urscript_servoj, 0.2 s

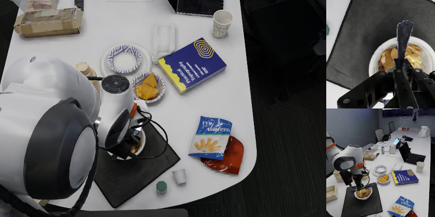R joints -10 9 -3 -157 9 160 5, 348 -78 144, -10 7 -99, 46 89 2, 9. Camera 12 -212 1087, 45 -1 -90, -2 -100 0
servoj([-0.1735, 0.1531, -0.0440, -2.7464, 0.1621, 2.7937, 0.0942])
rq_move(229)

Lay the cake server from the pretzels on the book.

servoj([-0.1800, 0.2346, -0.0748, -2.6160, 0.1158, 2.7380, 0.1123])
rq_move(254)
